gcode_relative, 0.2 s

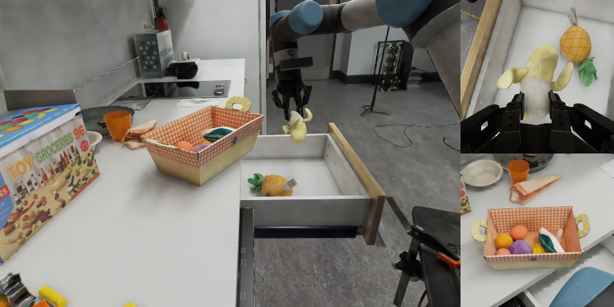R 547 -424 238, -24 28 -93, 82 57 -4, 28. Camera 379 456 557, 36 -81 -45, -92 -39 -4

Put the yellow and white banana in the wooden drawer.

G91 G1 X-1.9 Y-3.5 Z-41.0 A0.9 B0.0 C1.3 S0.4
